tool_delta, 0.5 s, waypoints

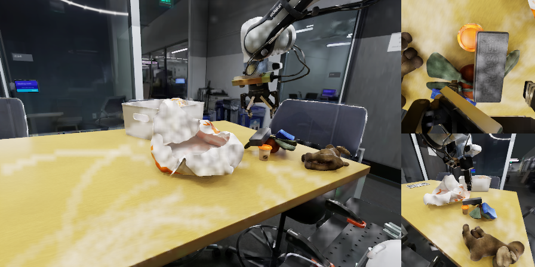R 245 137 774, 22 97 5, -81 15 56, 78. Camera 296, 1 26 96, 100 -4 0

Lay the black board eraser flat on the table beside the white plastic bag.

R497511584504498504500
